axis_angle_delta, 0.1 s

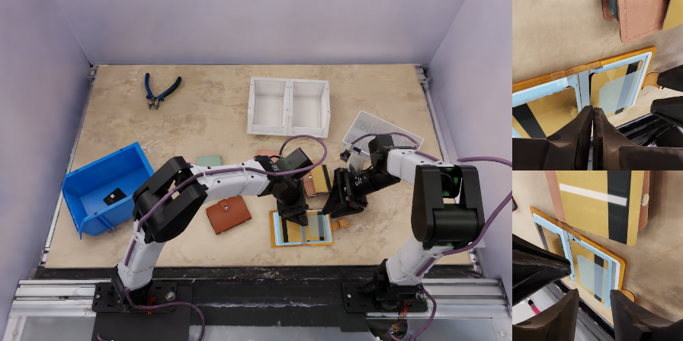R 217 -188 40, -3 68 -73, 1 -73 -69, 30. L 195 -117 28, 1 -45 -90, 4 -89 45, 0. Camera -162 10 959, 48 0 -88, 0 -100 0

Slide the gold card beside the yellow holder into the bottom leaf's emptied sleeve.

right gripper: 3.0
left position: 0.0 -0.2 -0.7; rotation: 0.92 0.30 -0.26 0.2
